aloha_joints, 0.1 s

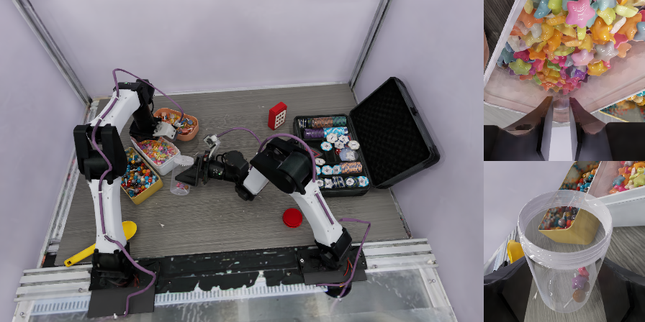R joints 45 130 54 77 -28 44, 294 134 80, 30 95 2, 69 -20 -70, 64. L joints -8 134 119 -72 -5 97, 470 296 63, 4 8 -100, -97 25 -2, 18. Camera -194 -40 894, 54 -2 -84, -7 -100 -2
[-0.132, 2.345, 2.072, -1.263, -0.086, 1.695, 0.20, 0.784, 2.266, 0.937, 1.344, -0.480, 0.773, 0.70]

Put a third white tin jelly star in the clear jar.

[-0.204, 2.249, 2.135, -1.311, -0.097, 1.304, 0.00, 0.784, 2.266, 0.937, 1.344, -0.480, 0.773, 0.25]
